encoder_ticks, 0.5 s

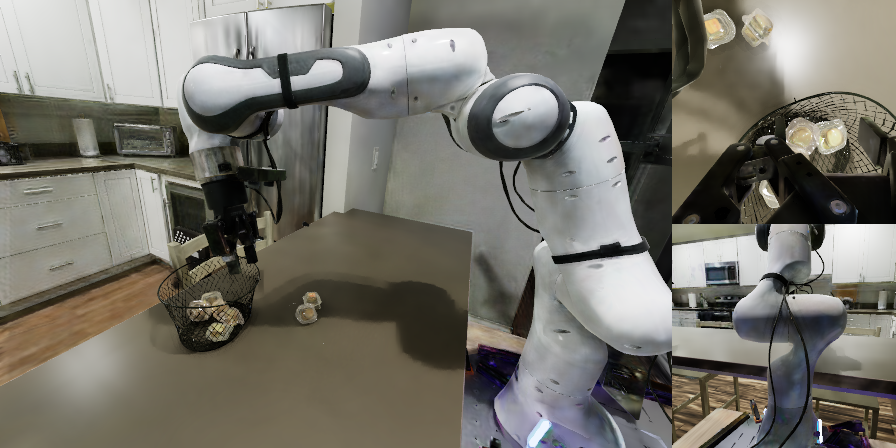R joints 15 26 1 -77 8 86 -1, 581 204 142, -31 6 -95, -26 95 15, 62. Camera 223 559 408, 40 -85 -34, -89 -44 7
2220,2348,2054,1174,2141,3032,2033,62

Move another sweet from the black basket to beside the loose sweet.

2233,2465,2077,1292,2080,3021,1853,61
